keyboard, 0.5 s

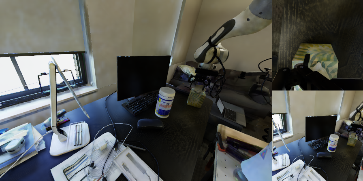R 516 332 757, -1 100 -1, -90 0 43, 87. Camera 515, 4 45 89, 100 -8 0

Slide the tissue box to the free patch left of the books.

> r25
